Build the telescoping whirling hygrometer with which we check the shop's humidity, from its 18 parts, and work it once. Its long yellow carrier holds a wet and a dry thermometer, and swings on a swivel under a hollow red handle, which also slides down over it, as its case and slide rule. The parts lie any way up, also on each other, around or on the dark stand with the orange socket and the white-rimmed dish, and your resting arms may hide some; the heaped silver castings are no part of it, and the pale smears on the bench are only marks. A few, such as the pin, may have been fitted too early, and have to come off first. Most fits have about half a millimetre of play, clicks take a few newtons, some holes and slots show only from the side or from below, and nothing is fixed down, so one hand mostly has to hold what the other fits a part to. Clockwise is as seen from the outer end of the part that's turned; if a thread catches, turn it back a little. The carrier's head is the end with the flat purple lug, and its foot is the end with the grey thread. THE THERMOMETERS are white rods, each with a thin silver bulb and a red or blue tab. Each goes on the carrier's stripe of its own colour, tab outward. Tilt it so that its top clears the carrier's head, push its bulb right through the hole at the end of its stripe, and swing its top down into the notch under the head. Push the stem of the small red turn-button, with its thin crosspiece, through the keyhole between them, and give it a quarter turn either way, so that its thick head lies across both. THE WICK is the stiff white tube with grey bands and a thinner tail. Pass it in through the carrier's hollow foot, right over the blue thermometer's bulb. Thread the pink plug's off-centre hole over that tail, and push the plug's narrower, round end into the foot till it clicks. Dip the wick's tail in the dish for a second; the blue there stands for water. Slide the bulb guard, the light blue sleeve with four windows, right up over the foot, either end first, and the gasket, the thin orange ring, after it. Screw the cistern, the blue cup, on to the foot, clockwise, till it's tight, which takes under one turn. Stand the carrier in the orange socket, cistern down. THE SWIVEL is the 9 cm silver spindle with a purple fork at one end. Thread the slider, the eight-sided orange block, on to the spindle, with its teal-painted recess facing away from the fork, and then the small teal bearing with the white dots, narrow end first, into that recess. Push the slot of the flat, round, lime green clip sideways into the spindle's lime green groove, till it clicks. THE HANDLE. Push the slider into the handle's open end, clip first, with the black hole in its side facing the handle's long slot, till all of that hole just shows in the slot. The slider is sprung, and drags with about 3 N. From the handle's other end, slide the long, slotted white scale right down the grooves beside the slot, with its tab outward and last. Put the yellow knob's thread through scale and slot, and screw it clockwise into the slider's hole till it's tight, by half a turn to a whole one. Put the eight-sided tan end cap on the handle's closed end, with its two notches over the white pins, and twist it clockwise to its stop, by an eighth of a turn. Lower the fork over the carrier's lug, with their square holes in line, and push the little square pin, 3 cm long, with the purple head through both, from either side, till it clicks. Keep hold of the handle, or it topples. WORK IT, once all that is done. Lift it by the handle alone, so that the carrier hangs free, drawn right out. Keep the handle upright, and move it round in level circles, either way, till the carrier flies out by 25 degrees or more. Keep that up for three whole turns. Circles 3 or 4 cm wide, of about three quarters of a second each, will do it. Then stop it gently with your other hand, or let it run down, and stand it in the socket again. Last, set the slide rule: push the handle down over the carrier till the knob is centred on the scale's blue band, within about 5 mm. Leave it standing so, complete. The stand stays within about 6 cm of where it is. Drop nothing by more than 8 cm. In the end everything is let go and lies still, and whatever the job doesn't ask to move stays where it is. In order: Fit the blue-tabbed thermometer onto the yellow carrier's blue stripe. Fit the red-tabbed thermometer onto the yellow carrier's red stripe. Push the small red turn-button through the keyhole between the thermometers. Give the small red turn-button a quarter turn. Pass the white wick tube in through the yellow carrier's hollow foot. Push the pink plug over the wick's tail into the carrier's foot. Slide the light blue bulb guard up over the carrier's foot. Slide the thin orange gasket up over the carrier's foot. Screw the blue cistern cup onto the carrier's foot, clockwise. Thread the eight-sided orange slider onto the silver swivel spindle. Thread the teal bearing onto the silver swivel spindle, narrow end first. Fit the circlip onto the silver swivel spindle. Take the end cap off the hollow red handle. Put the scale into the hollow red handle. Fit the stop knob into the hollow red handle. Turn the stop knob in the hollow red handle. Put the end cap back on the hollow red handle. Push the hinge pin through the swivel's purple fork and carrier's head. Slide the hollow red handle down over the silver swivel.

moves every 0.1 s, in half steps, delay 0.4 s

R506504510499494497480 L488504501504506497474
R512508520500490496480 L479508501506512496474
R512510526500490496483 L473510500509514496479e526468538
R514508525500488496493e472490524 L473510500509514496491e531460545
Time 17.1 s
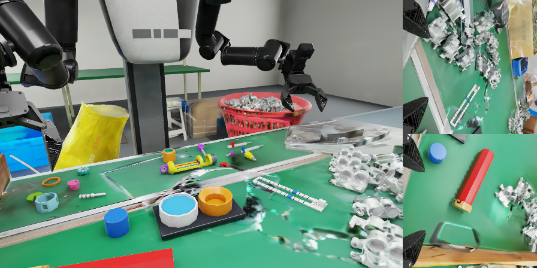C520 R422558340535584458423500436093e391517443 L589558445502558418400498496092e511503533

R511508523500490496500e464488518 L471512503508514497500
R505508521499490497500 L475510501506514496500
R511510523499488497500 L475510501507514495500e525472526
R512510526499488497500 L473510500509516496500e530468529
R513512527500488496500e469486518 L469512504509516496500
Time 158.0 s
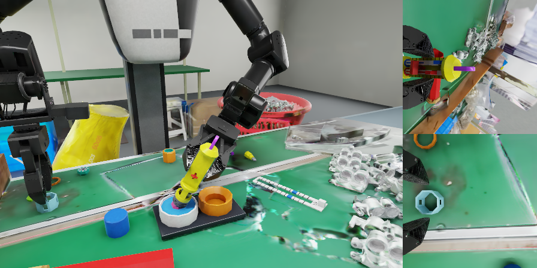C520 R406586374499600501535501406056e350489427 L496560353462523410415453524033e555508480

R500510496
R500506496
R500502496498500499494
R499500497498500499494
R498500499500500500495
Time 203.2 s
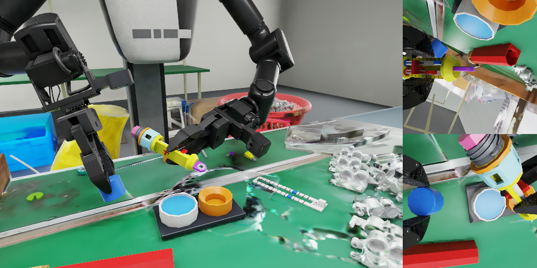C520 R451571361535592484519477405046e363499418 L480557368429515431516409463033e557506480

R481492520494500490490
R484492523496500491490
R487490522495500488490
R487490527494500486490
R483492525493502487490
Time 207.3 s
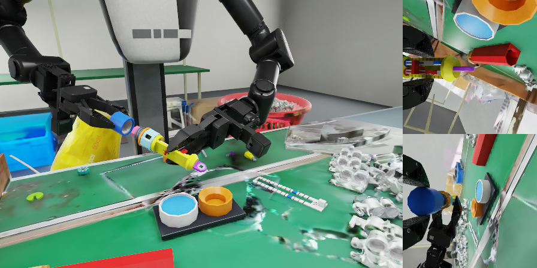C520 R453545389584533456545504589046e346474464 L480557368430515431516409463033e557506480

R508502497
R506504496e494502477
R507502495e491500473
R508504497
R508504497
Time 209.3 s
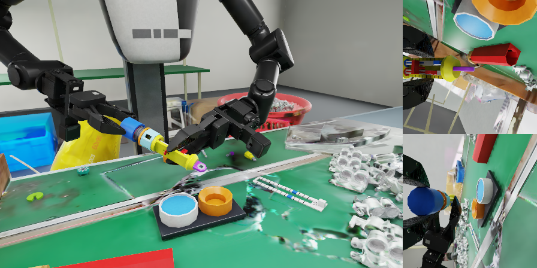C520 R460547385584531456545504589046e343478449 L480557368430515431516409463033e557506480

R506504496
R506504496
R509504496e500506482
R509502496e499504479
R500500500 L496496500
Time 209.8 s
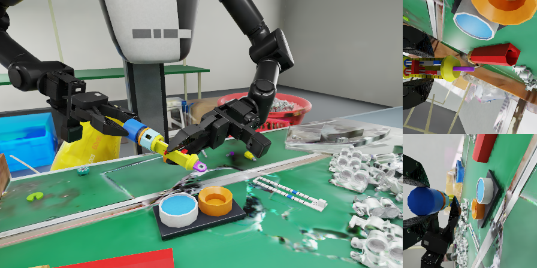C520 R462548384584532456545504589046e343479446 L480557368430515431516409463033e557506480

R500500500 L492496503
L492496503
L495496502
L495496502
L495496502
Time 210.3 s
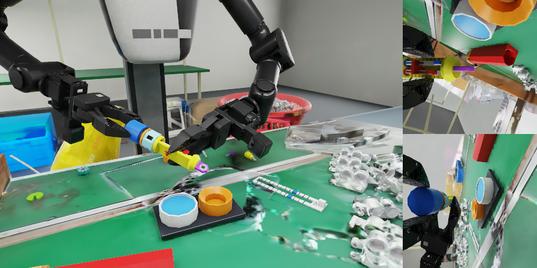C520 R463549383584532456545504589046e344480444 L481557368430516430516409463033e557506480

R501500498539514481490 L495496502
R501502498575528462490 L495496502
R503500499584534457490 L495496502
R503500499586534458490 L495496502
R503498499587532456490 L495496502
R501498498585532456490 L495494502
R501498498584534457490 L495494502
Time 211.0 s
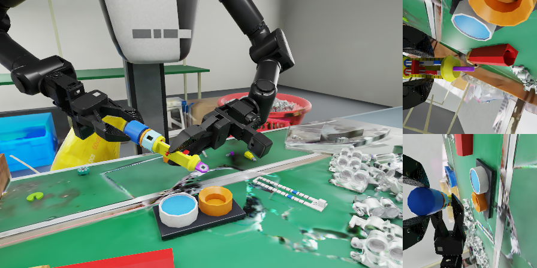C520 R463549383584532456554457572046e344481446 L481558368430516430516409463033e557506480

R501498498584534457490e501502498 L495496502
R502498496585532456490e502502496 L495496502
R504500497584530457490 L495498502
R502500496586532458490 L495498502
R501500498587532456490 L495498502
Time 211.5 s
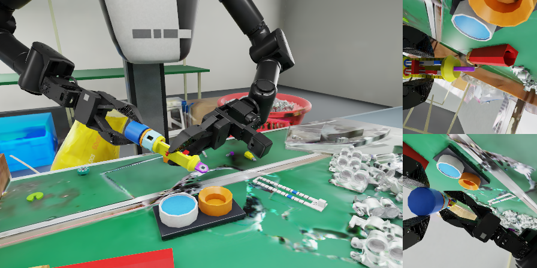C520 R463548383584533457535406496046e346482450 L481557368430516430516409463033e557506480

R502500496585534456490 L495498502
R502500496584534457490 L495498502
R502500496585534456490 L495498502
R499500497585534456490 L495498502
R499500497586532458490 L495498502
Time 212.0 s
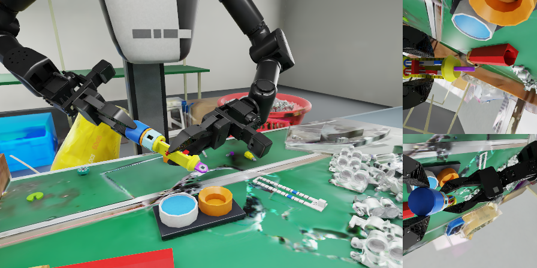C520 R463548383585533459487438423046e347484453 L481557368430516430516409463033e557506480

R501500498586532458490 L495498502
R502500496584534457490e530514547 L495498502
R502500496585534456490e533516546 L495496502
R500498496561526468490 L495496502
R500496496537516480490 L495496502
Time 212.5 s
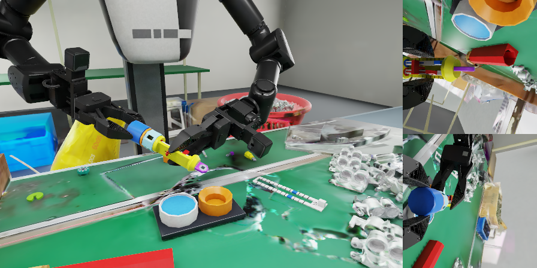C520 R464549382585532459451523416046e352487461 L481557368430516430516409463033e557506480

R499498497530512484490 L495494502
R500498496530512484490 L496496500
R500498496530514484490 L496496500
R500498496530514484490 L496496500
R499498497531512482490 L495496502
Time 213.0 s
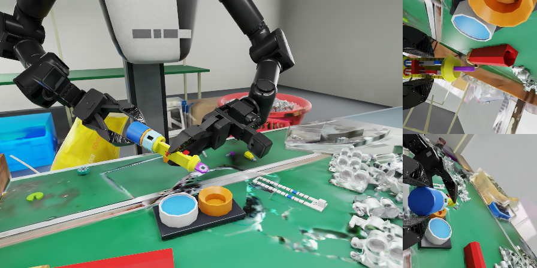C520 R464549382585531458450573453046e357489467 L481558368430516431516409463033e557506480

R500500496531512482490 L496496500
R500500496532512485490e517512511 L497498501
R500500496532512485490e518512513 L497498501
R500500496530514484490 L497498501
R500500496530514484490 L497498501
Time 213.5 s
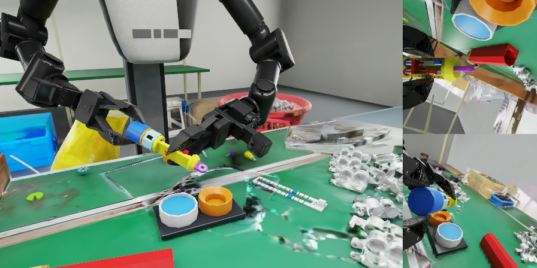C520 R464549382586531458459590483046e359490469 L481557368430516431516409463033e557506480

R499500497530514484490 L497498501
R499500497530512484490 L497498501
R499502497532512485490 L497498501
R500502496532512485490
R502502496530514484490
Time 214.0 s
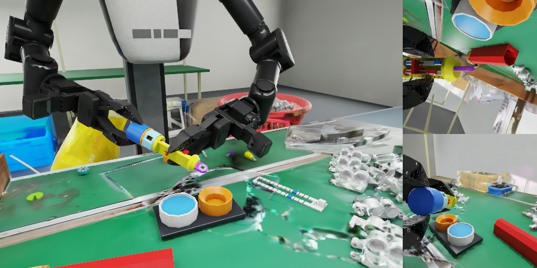C520 R464549382585531458473595514046e362492471 L481557368430516430516409463033e557506480

R502502496530514484490
R499502497533514483490 L496500503
R500500500500500500490 L495500502
R500500500500500500490 L497498501
R498500499508502497490
